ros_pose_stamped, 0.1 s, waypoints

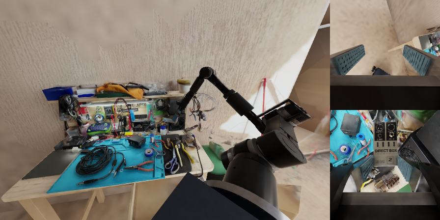R 486 -600 178, 45 13 -89, 29 -96 1, 53. L 350 499 302, 55 0 -83, 50 -81 32, 83. Base. Head -48 22. Camera 81 -35 513, 62 -69 -37, -75 -67 -1
right_pose: {position: {x: 0.4855, y: -0.6001, z: 0.1776}, orientation: {x: -0.960, y: -0.143, z: -0.237, w: 0.031}}
right_gripper: {position: 0.0528}
left_pose: {position: {x: 0.3498, y: 0.4988, z: 0.3020}, orientation: {x: 0.910, y: 0.299, z: 0.275, w: 0.088}}
left_gripper: {position: 0.0826}
base: {forward: 0.0000, left: 0.0000, turn_left: 0.000}
head: {pan: -0.846, tilt: 0.383}

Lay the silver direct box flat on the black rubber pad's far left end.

right_pose: {position: {x: 0.4893, y: -0.6034, z: 0.1566}, orientation: {x: -0.941, y: -0.240, z: -0.231, w: 0.056}}
right_gripper: {position: 0.0318}
left_pose: {position: {x: 0.3497, y: 0.4988, z: 0.3021}, orientation: {x: 0.909, y: 0.300, z: 0.276, w: 0.087}}
base: {forward: 0.0000, left: 0.0000, turn_left: -0.001}
head: {pan: -0.845, tilt: 0.383}
